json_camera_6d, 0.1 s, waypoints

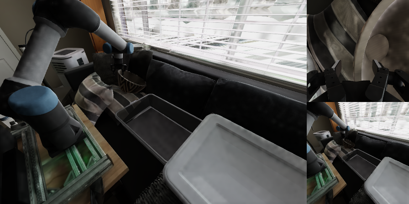R -326 -261 1161, -14 82 56, 92 -10 37, 60. Camera 782, -6 -78 -62
{"arm": {"position": [-0.326, -0.261, 1.161], "rotation": [-0.363, -0.565, 0.741, 0.922, -0.102, 0.374], "gripper": 0.060}}

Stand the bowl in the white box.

{"arm": {"position": [-0.329, -0.251, 1.167], "rotation": [-0.367, -0.561, 0.742, 0.921, -0.107, 0.375], "gripper": 0.019}}
